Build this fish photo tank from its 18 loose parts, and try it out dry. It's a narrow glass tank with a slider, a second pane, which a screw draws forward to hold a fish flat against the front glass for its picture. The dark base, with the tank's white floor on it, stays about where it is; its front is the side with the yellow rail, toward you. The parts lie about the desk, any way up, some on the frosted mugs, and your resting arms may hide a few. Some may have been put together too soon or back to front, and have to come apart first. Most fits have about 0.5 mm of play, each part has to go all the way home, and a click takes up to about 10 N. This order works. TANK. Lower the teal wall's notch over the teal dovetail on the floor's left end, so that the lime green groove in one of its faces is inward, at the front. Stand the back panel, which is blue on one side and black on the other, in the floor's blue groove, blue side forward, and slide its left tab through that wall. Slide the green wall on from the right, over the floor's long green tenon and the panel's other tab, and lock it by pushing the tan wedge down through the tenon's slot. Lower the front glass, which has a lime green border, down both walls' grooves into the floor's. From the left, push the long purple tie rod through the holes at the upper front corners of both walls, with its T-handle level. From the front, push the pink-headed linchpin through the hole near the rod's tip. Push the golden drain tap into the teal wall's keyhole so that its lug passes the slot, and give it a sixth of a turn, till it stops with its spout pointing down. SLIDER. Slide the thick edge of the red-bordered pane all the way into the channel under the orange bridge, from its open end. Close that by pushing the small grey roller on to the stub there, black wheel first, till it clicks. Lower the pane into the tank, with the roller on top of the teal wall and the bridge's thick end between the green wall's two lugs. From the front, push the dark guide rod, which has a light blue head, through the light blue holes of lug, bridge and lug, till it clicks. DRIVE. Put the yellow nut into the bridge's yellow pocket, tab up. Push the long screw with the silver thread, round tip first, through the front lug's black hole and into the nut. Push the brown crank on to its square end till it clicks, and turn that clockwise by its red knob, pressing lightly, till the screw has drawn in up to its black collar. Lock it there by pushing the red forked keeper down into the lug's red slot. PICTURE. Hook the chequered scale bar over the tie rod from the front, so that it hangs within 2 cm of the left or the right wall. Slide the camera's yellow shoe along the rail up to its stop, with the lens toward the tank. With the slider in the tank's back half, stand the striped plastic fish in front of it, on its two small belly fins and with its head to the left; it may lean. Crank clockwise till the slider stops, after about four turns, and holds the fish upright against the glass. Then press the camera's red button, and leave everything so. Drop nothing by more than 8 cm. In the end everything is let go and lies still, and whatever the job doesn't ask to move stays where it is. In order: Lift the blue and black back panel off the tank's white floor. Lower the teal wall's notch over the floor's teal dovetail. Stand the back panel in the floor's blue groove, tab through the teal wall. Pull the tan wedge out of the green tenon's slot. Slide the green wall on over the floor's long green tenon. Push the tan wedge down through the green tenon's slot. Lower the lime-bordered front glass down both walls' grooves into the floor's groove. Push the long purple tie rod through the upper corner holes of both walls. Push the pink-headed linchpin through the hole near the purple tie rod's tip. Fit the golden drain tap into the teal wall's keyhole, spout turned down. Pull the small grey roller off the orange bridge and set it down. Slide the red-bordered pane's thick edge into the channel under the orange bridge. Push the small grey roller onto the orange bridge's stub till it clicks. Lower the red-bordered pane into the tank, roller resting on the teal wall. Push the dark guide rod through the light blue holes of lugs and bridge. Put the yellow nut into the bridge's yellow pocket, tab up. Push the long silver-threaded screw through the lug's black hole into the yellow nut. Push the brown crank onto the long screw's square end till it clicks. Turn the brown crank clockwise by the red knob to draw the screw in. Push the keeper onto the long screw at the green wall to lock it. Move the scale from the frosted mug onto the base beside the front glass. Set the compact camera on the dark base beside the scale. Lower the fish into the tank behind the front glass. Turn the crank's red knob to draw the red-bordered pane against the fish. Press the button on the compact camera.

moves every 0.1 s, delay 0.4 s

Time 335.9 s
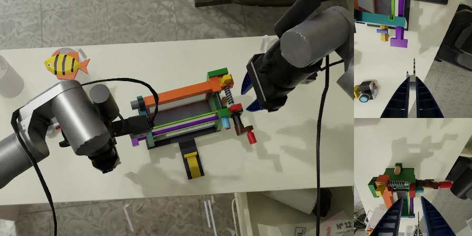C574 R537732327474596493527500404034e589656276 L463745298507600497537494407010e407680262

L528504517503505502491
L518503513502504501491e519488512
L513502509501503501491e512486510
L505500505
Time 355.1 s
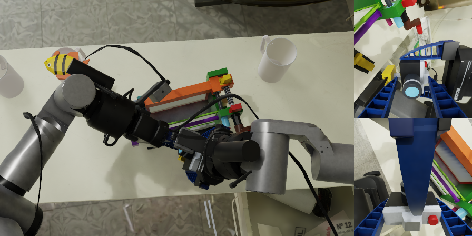C574 R508742296461590518535497594078e598668269 L506734298585543470538410481056e419695262

L486495505
L493498503
L496500501
L496500501
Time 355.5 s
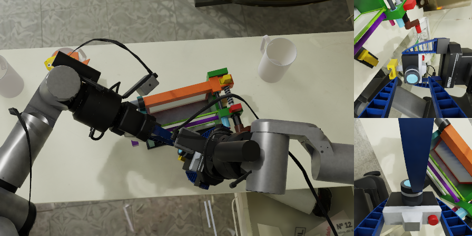C574 R508742296461590518535497594078e598668269 L499730300585543470538410481056e417692262

L496500501
L496500501
L497500501
hold
hold
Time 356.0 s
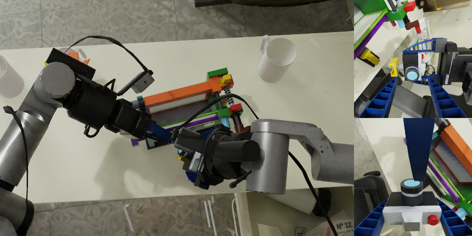C574 R508742296461590518535497594078e598668269 L497730301585543470539410480056e416691263

hold
hold
R501503498498504499490 L492498500502497500500
R503505496496508497490 L485496499503494500500
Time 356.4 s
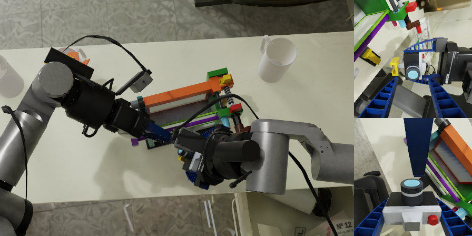C574 R508742296461590518535497594078e598668269 L496730302585543470539410481056e415691262

R504509493493514495490 L472494498504490500500
R504512491491518494490 L464491498506487499500
R503518488490523492490 L455490497508484500500
R504524486489527490490 L451489495509482501500
R502528485489526491490 L454490495508484501500e474494446
R503529486490526491490 L460492495506486501500e484496452
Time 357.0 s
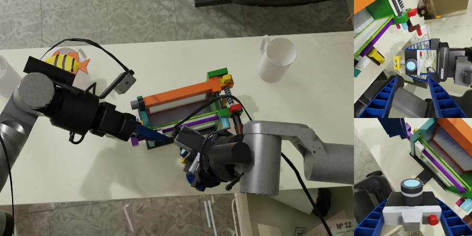C574 R510745294468593516550502587078e595670270 L488727302588544482540411479056e406690254

R504529486491524491490 L469493497505488501500
R502529487492521492490 L475495497504490501500
R502525489494517494490e485521493 L484496498502494500500
R502522491496513496490e489519492 L489498498501496500500
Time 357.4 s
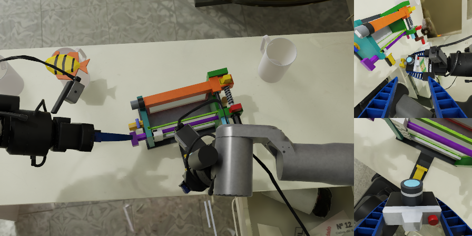C574 R511755288486599509580506560078e585676273 L470722302589544509545413479056e392687234

R500515494497509498490 L495499499
R501510496498506498490
R501505498499504499490
R501502499
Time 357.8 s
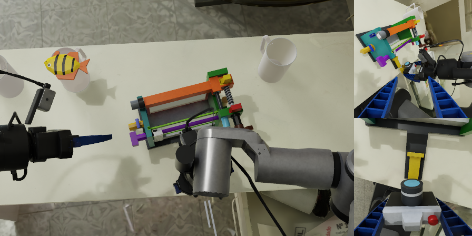C574 R512766284497600502594502534078e577683272 L460720302587544522548415480056e389685223

hold
hold
R500499503
R499499505500500499490
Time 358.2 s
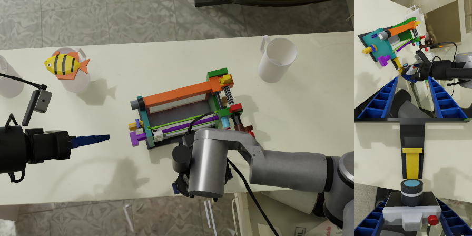C574 R512769282499600499596501527078e575686271 L460720301587544523549415480056e388684222

R498498506
R498498505
R498499505
R498500505
R498500505
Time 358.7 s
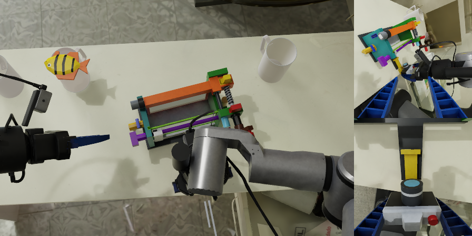C574 R513770283500600499596500526078e575686271 L460720301587544523549415480056e388684222

R499500503
R499500503
R499500503
R499500503
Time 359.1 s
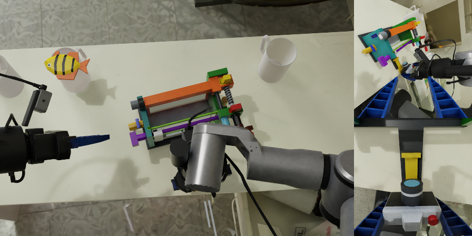C574 R512769284500600498596500527078e574686271 L460720301587544523549415480056e388684222

R499500503
R499500503
R499500503
R499500503
R499500503
R499500503
R499500503
R499500503
R499500503
R499499500
R500499497
R501499495
R501500499
R499500503
R499500505
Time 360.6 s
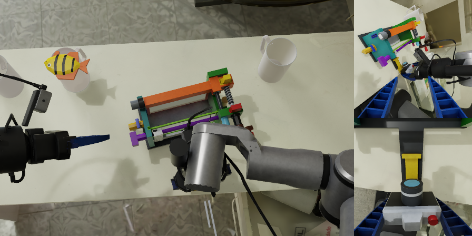C574 R512769285500600499596500527078e573686271 L460720301587544523549415480056e388684222

R497499506
R498499504
R498499503
R499499503
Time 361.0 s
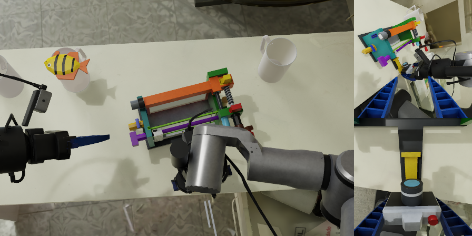C574 R512769284500600499596500527078e574686271 L460720301587544523549415480056e388684222

R499500503
R499500502
R499499502
R499499502
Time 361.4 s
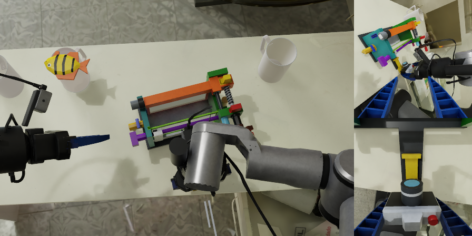C574 R512769285500600498596500527078e573686272 L460720301587544523549415480056e388684222

R499500502
R499500502
R499500502
R499500502
R499500502
R499500502
R499499503
R498499504
R499500503
R500500499
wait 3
R499500502
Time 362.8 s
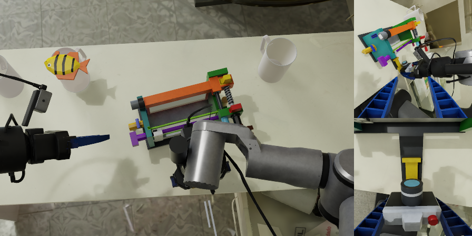C574 R512769286500600500596500527078e573685272 L460720301587544523549415480056e388684222

R499500505
R498500507
R498500506
R499500504
R499500504
R499500505
